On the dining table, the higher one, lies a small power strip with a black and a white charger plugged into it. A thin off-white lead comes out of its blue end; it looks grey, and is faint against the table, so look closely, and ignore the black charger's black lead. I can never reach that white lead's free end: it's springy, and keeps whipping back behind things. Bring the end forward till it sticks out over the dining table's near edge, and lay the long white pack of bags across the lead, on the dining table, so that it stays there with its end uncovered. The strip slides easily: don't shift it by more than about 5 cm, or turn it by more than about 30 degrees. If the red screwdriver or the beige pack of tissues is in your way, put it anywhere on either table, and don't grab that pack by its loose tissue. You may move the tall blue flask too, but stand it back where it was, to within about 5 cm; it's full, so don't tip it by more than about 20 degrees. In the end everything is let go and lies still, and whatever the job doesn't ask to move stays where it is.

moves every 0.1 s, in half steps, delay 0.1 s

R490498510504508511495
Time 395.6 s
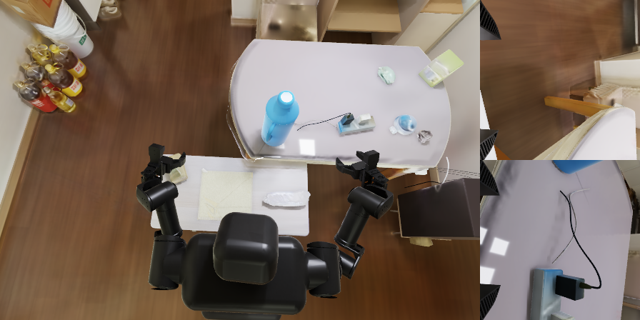C571 R614777353474559577595502531095e588765239 L421778359524559577596498471095e430772244

R479496519509516520495
R462490533513526534486
R454486540518534544488
R446482546520536548482
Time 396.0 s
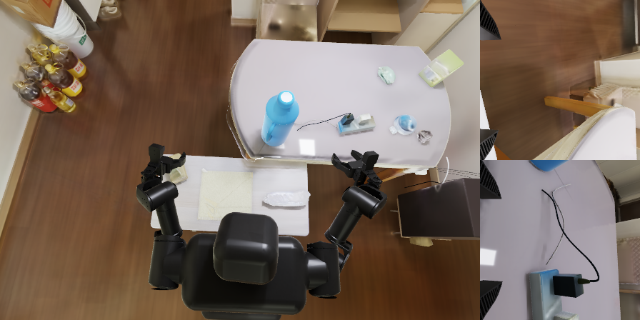C571 R609777357476549584597517518086e578768243 L421778359524559577596498471095e430772244

R449484546520538548487e427512504
R448484548522538549482e476508460
R453498539518540551487e495510431
R445506538503538562483e504504454
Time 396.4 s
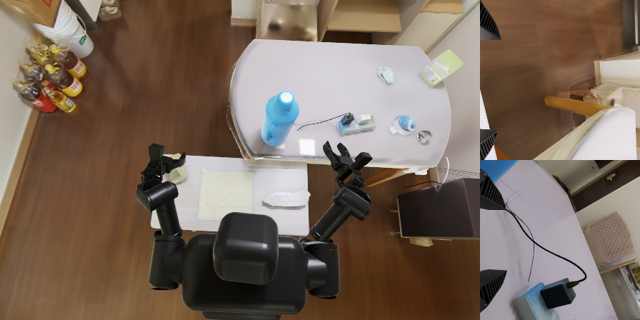C571 R600773367485530594590544501067e564771245 L421778359524559577596498471095e430772244

R443514538489534574489e504502485
R444514539483530577485
R443514541480528577490
R443514541481524573485
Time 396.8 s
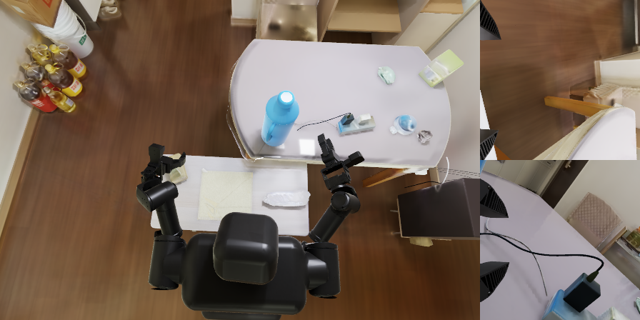C571 R591774374493530595561577481050e564771242 L421778359524559577596498471095e430772244

R447514539483518561490
R454514537485518555485e501498514
R452512536487518557489e501498514
R453522531473516545489
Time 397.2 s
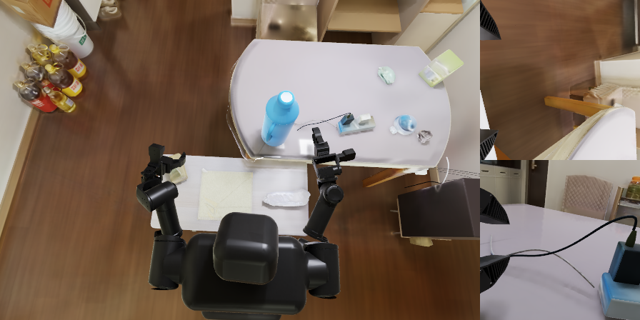C571 R582776382492537593516592465035e563770247 L421778359524559577596498471095e430772244

R454524534459516534494
R454516537453514526494e499478582
R454522534447510521500e504468596
R462522531448510516500
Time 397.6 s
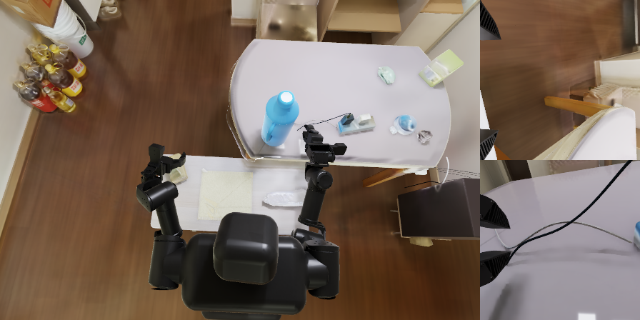C571 R574783387492563577489577436026e561767259 L421778359524559577596498471095e430772244

R465520530450510516500
R472516524463506514500e509454577
R483510517475504508500
R495508506487502503500
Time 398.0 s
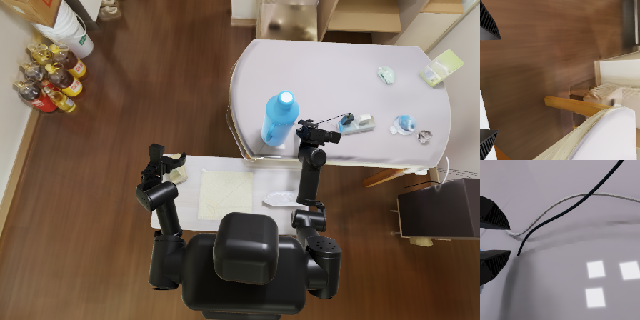C571 R568788391488583555478551417025e561759276 L421778359524559577596498471095e430772244

R496500505
hold
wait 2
R499508520486504501490
R499518538472506503490
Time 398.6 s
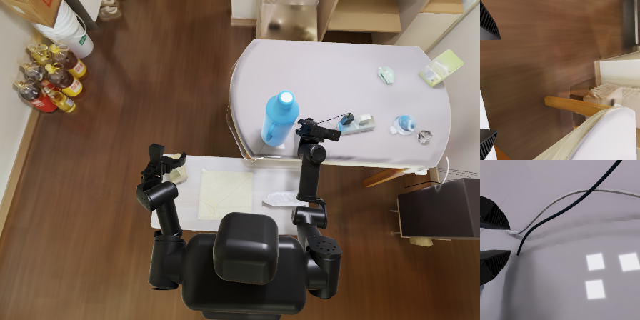C571 R568789392488586550477547415024e562756280 L421778359524559577596498471095e430772244

R495518540479502503491
R496524527490500502500e522460536
R494534516e526480516
R503534513
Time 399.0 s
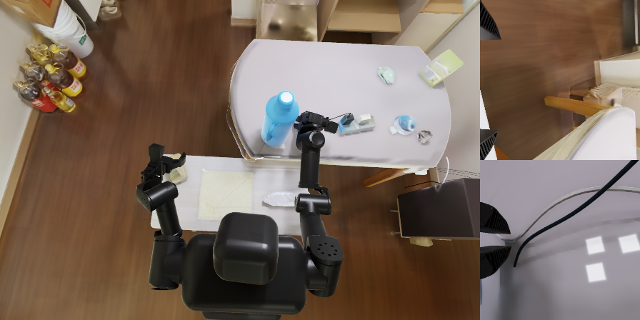C571 R566794399486590540474536410014e563747290 L421778359524559577596498471095e430772244

R499520507500500497486
R500506500498500499486
R500504497498500499492
hold
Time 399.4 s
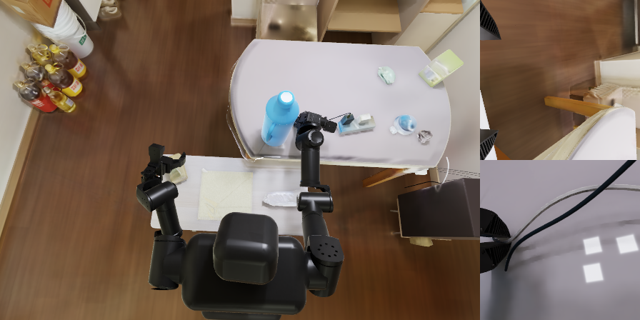C571 R566796400487591540475536410005e565745291 L421778359524559577596498471095e430772244

hold
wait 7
R507480498505498504496 L525496495502508501500
R511456496512496507496 L550492490503518503500
R522432495519494508496 L593484481505534504492
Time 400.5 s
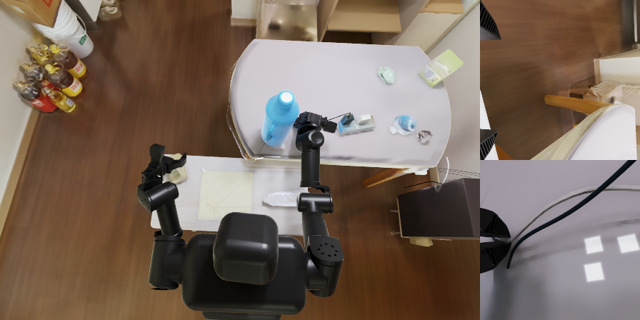C571 R566795399485590541475537410005e566747290 L424778359527559576595499467095e429772243

R526422493524492509496e552522465 L621478476506544505492e459494477
R535412482537486515496e573536436 L638476471508548506488e454490483
R541406469550480518496 L635478469508548506490
R545414462554478519496 L641480471506550505488
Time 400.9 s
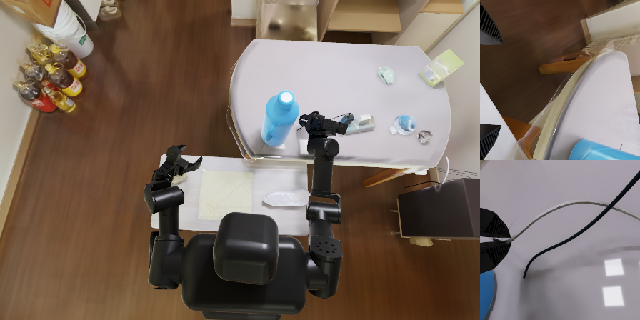C571 R570779397472577557479553418005e576752280 L447773354546557568581504441086e424771240

R546420463556478520496 L641482474508550506492
R543436470557476516496e566508433 L641482476508540506488
R539450475558474509496e566492451 L640488478506530505492
R534470474555474506497 L643488481505516504487
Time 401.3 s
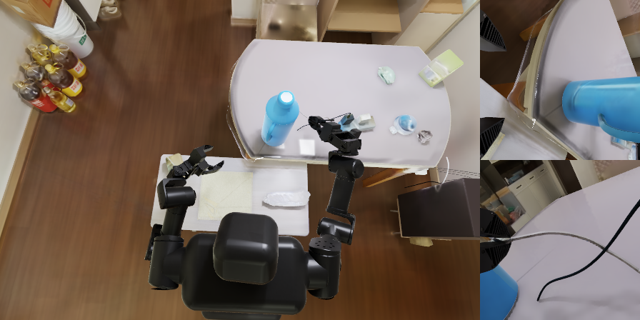C571 R576764391451544575484580442004e588757266 L475770349563557554559510420074e422770245

R530476473555474509497 L643490483505506504490e540502549
R525496469539466493497 L650490481504504501486e553502549
R522508467524460473497 L647492482504504501490
R518516466516458464497 L647496482505504504487
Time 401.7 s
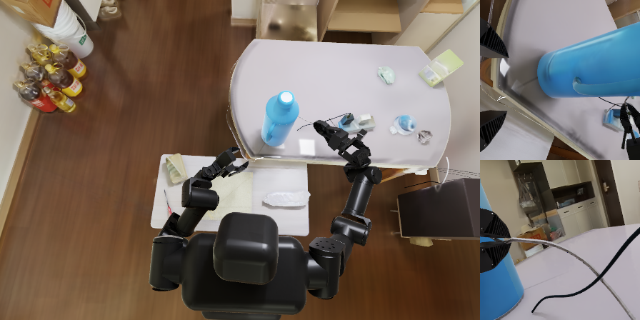C571 R580762384433521571497595469004e599748268 L503769346563556554556514419060e431770254

R515526463512456461497 L648498484505504504491
R512528461512454458497 L648498484503504503487
R510534454514448452497e528398539 L643500483502502504490
R513546443512444448497e523420522 L631500486502502504488
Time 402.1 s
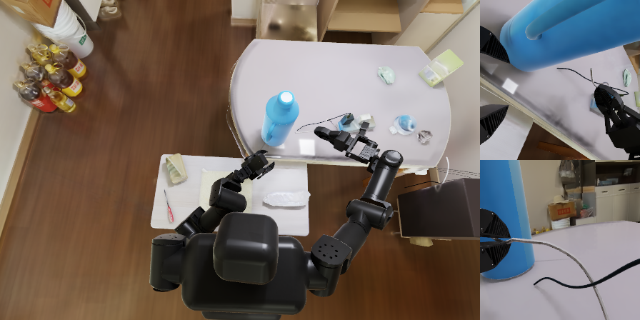C571 R581768378423533554526594481004e607728280 L532769344562556554555517419047e448769261

R517552436513440443497e522440508 L613494492506502505491
R515544445511450452497e518462500 L585494498505500504493e502452595
R505528463505464468497 L569496498e502452582
R497510485503484487497 L539496503e500468554
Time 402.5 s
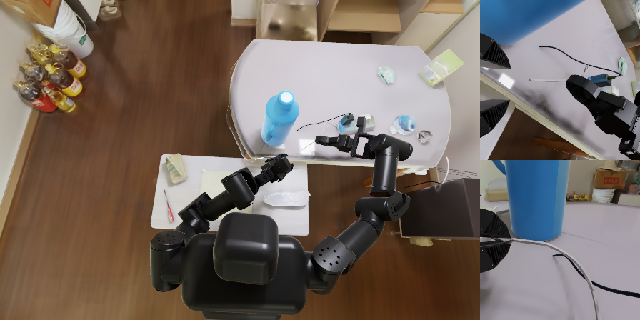C571 R583777368422553533556583500004e610719282 L551769341562556554554519418037e451763275

R496494499 L511498506e501484524
R500492500
R499492502
R497492503
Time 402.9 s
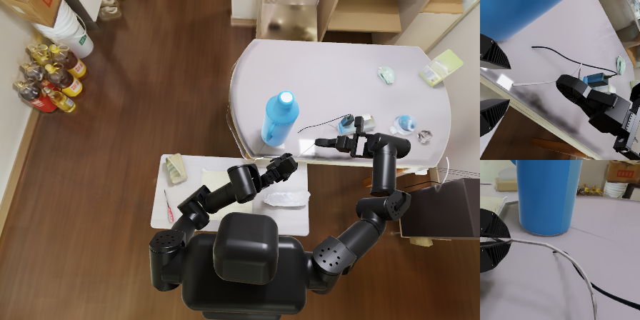C571 R583779367423556530560580503004e611719282 L554768342562556555554520419036e451760280

R499492502
R499492502
R499494502
hold
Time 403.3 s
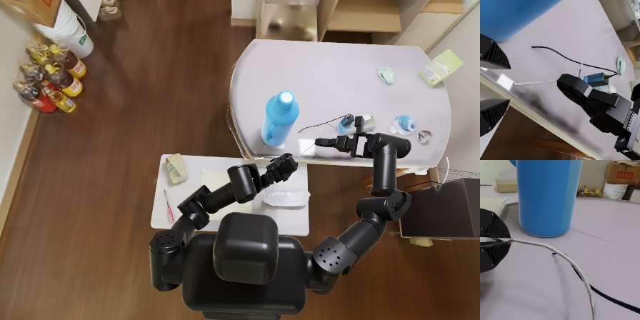C571 R583778367423556530559580503004e611719281 L554768342562556555554520419036e451759281

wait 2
L517516517502500501500
L536532532
L543538536
L540534536e504462545
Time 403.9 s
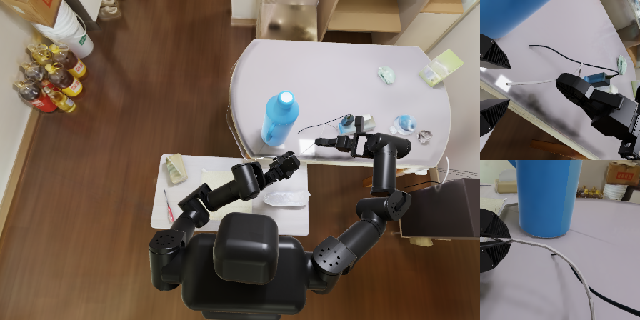C571 R583778367423556530559580504004e611719281 L559772345561556555554521419036e452757283

L534530531
L524528530
L517516514500502503465e504478524
L506502505500500503465e501486514
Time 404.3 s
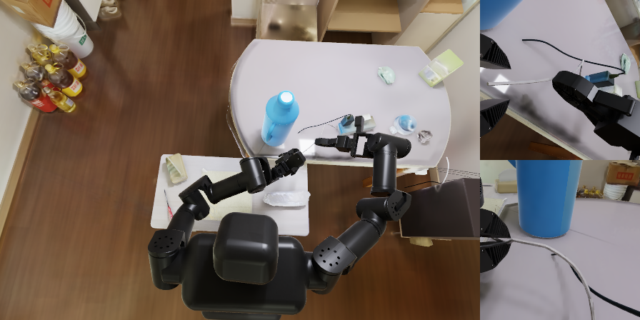C571 R583778367423556530559580504004e611719281 L565778351561557555554521418032e452752290

L502496501502500501473
L503498500501500498492
hold
hold
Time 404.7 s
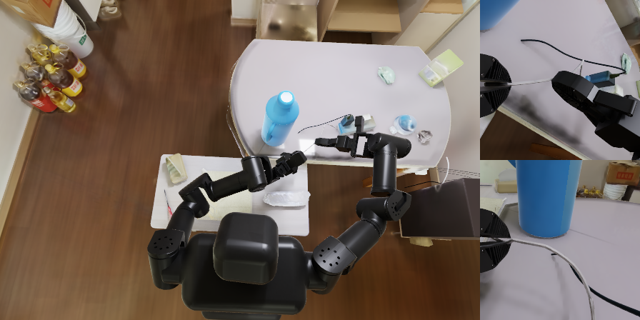C571 R583778367423556530559580504004e611718281 L565778351561557556554522419003e453750291

hold
hold
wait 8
R500500500499500502525
R500502500499500502525 L498498499497502500498
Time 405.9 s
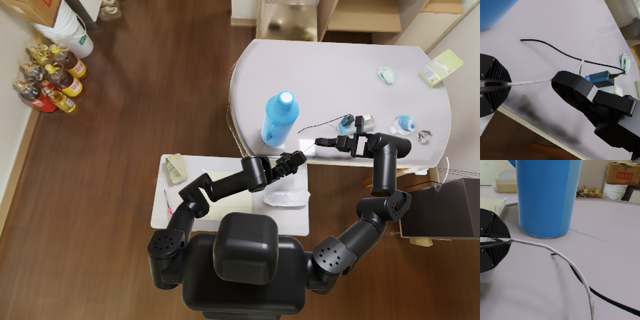C571 R583777367422555530559581504005e611718281 L566778351561556556554522419003e452751291

R519494492501496496533
R538480485506490492520
R540476471513478487523 Le489484517
R528484456517468483515 Le486482520
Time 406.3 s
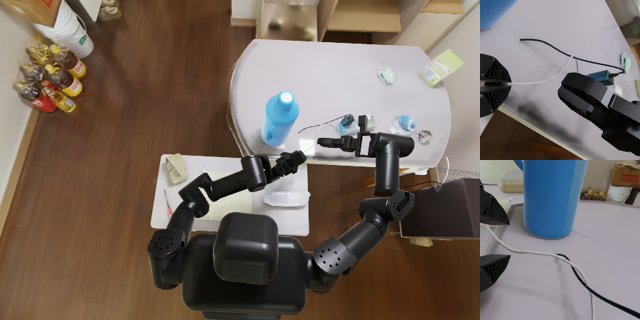C571 R587775365422556527561579510038e613716280 L566778351562557554554520418003e452750292

R517496439521456478519 L497506503491496492498
R510502428524450473513 L501514493478492482498
R505510421524448473519 L500518490468490476498
R504510420523448475514 L499518492465490474498e480512489
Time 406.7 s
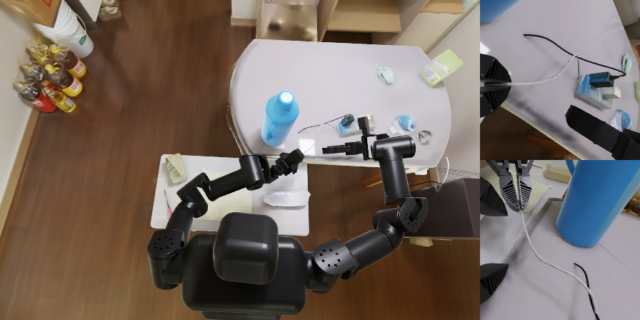C571 R590773353426565514564564542059e621712270 L566779350564557551557509418003e450751291

R497516422523448475519 L499516494465488471498e476510491
R491518426523448475513 L496518499465486474498
R477530418523448475514 L497520495463488472498
R466538412523450475509 L499516494463488472498
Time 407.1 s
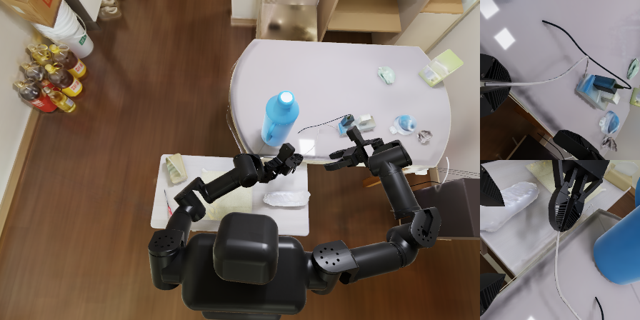C571 R589775339436577502553542574078e627707257 L567782348572555542561477424003e448755287

R446554409523450475508 L498516496468490476498
R432564410522450477505 L500510497474490478498e482502500
R420568408519450477506 L498504499486494489498e479490513
R419568413519450477505 L495508503
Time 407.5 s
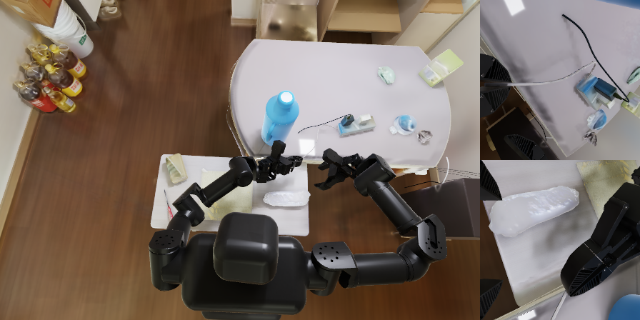C571 R578786323452588498529518594087e630704247 L567785347579550536560453435003e446758284

R423562421518454481505
R430556427516460484500
R452540445510472488500 Le487482523
R468528460506482492500 Le484480526
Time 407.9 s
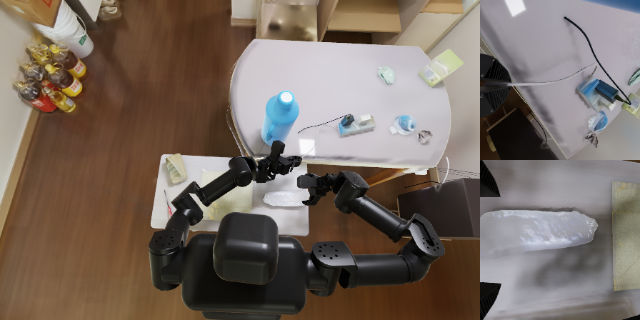C571 R565797309466594498501502600092e630705246 L567785347579550536560453435003e445757285

R488516483504492495500 L496502505
R495508491
hold
hold
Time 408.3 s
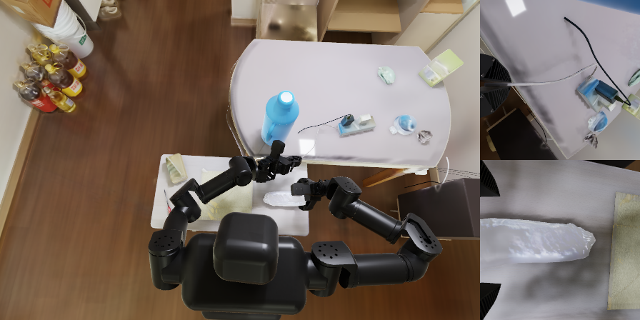C571 R561800305468595499496499600093e630707246 L567785347578550536560453435003e443755287

hold
hold
hold
hold
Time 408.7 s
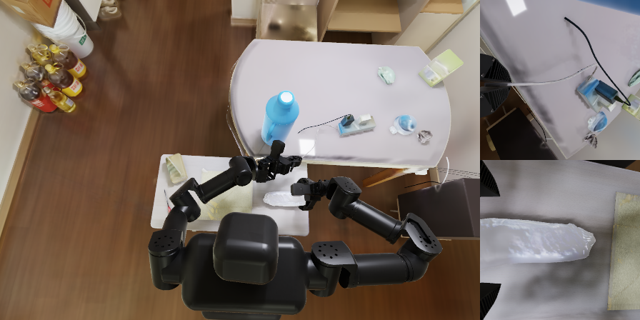C571 R561800305468595499495500600093e630707246 L566785347578550536560453435003e443755288

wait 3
R494520501
R490542502
R486558499497498500500
R484564500
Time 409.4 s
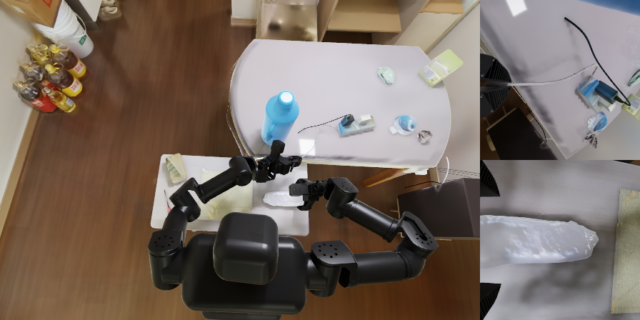C571 R560806306469595499495500600093e629710248 L566785347578550536560453435003e443754288

R483556499 Le490486515
R487546497 Le488484518
R488538498
R490536497
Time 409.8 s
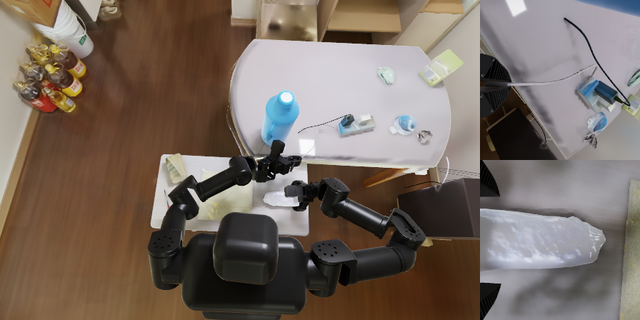C571 R557816306469595498494500600093e627716252 L566785348578550536560453435003e442753290

R493520496
R497508497
R499500502500500500460
R499498502500500500460
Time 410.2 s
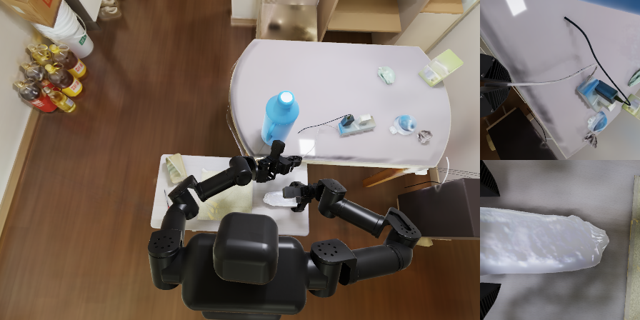C571 R556820306469595498494501600091e626719253 L567785347579550536560453435003e441753290

R500498500500500500460 Le493488512
R500498500500500500460 Le493490512
R501500498500500500460
R501500498500500500460
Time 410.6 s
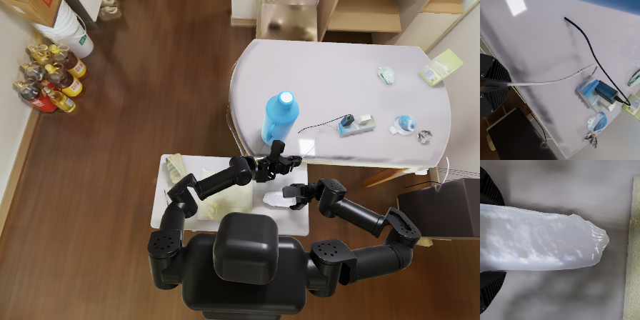C571 R556819306469595498494501600073e626718253 L566785347578550536560453435003e441752291

R513476500500500500460
R524454502
R535428514
R542416519
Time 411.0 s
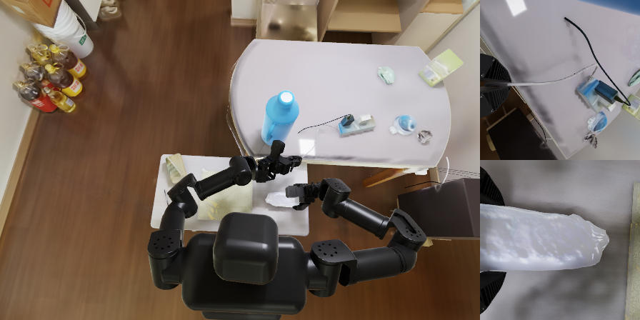C571 R560814305469595496494502600073e628714250 L567785347578550536560453435003e441751291

R567414529503502500490 Le493488512
R583418535503504500490 Le493486512
R604422544503506500490
R610424546503508500490
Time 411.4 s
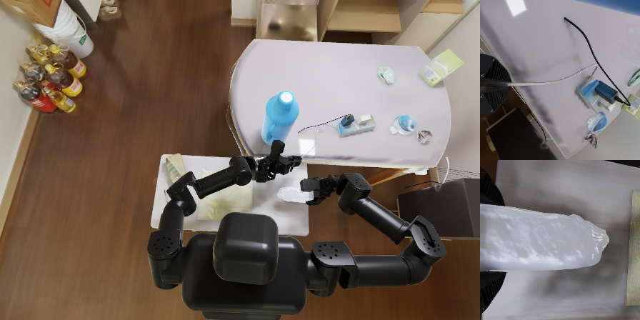C571 R574798309469595496495502600073e631703244 L566785348578550536560453435003e440750292

R612430559504510498490 L507510488491494492498
R605432568504508498490 L516520477483488486498
R585444591503506500490 L523534462477484481498
R566456612 L526534462475480477498
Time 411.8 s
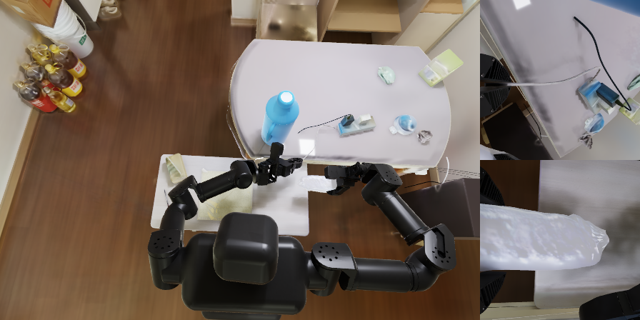C571 R595785320470595498500502600073e631699242 L568787345580548537560445442003e441754289

R533476626 L526540462475480477498e517534454
R518488632 L526542462477482478498e519528458
R502496626e452572603 L528548463480486481498
R502496621e443562601 L528550463480486481498
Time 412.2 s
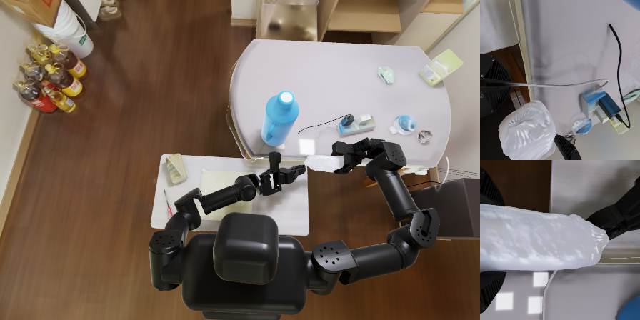C571 R602782344470595498500502600073e626710259 L574794339581541542557427461003e445761279

R496498587503504505490 L523546469481488485498
R499496561 L519540474483490486498
R505492532 L510520488491494492498
R500492513 L503508497
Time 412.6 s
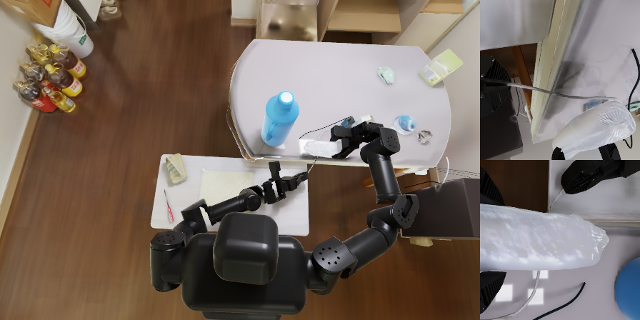C571 R602783359469595499502501600073e617717273 L578802333582537543551418474003e450765271

R503494503
R500496503
hold
hold
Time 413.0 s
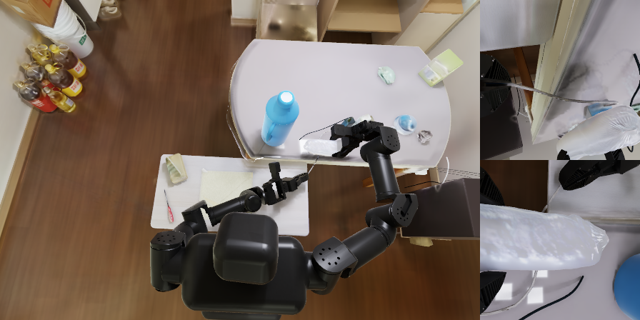C571 R602782360469595500502501600073e617717274 L578803333582537543551418475003e451765271

hold
hold
hold
R495516503
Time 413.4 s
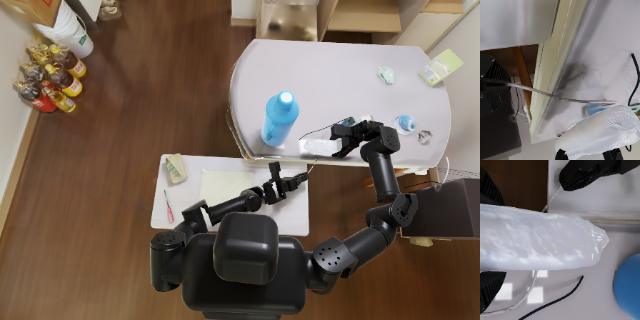C571 R602782360469595500502501600073e617717274 L578802333582537543551418475003e451765271

R491534505501500498490
R485550503
R484556500
R490546500
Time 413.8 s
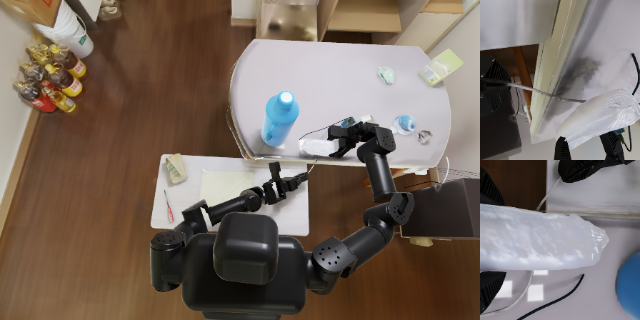C571 R600788362469595501502499600073e615719275 L578802333582537543551418475003e451765271

R494534498
R497526497
R498526496
R499518494
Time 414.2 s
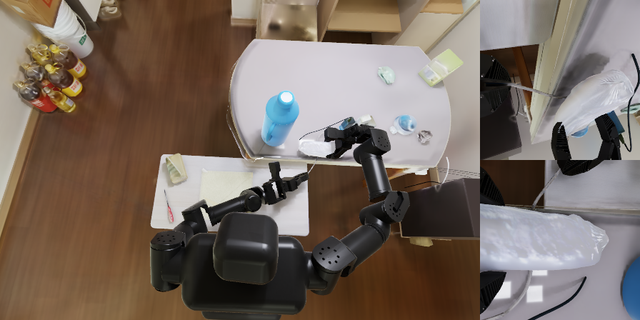C571 R599794362469595501502499600073e613721277 L578803333582537543551418475003e451765271

R499512494
R500508497
R500506497
R500506497
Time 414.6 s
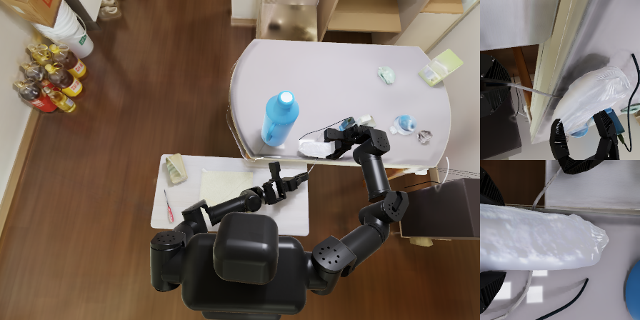C571 R599795362469595501502500600073e613722277 L578803333582537543551418475003e451765271

R498506496
R500504497
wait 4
R498504499
R498506499
R500506500500498500517
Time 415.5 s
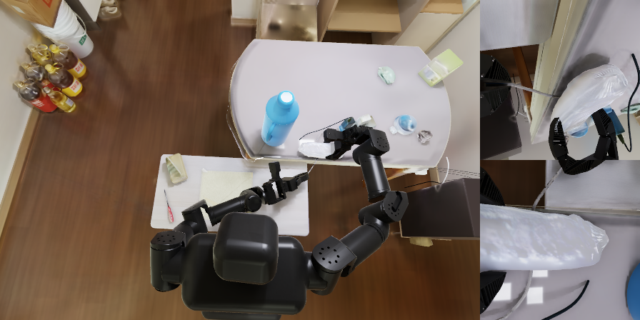C571 R599796362469595500502500600073e613722277 L578803333582537543551418475003e451765271

R500502500501498498517
R500500500501500498515
R500498500500500500507
hold
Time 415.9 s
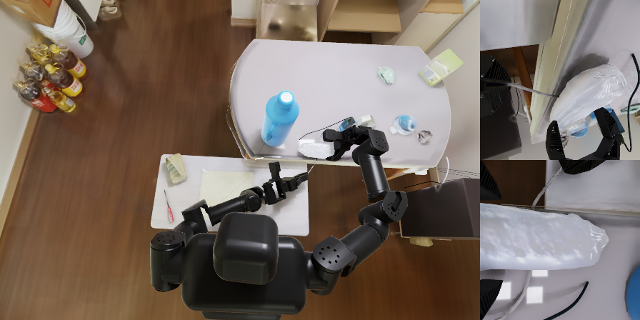C571 R599796362470595500501500600088e613722277 L578803333582537543551418475003e451765271

hold
hold
hold
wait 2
R507480501 L500500500500500500534
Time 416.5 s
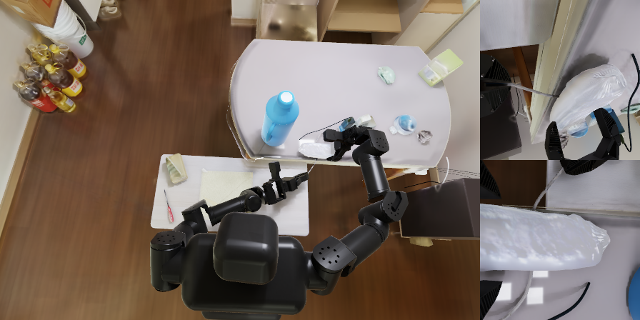C571 R599796362470595500501500600089e613722277 L578803333582537543551418475003e451765271

R513458500 L500500500500500500534
R520430501 L500500500500500500528e494494516
R521416499 L500500500500500500512e493492518
R518408500 L480492489
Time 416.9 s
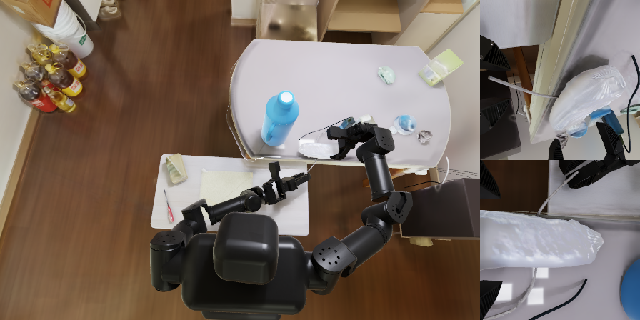C571 R601787361470595499500501600089e615719276 L578803333582537544551417475034e449765272

R513406497 L461484478
R507426498 L437468476498506499500
R506446499 L424454482500514497500
R504476498 L415446500501520498500
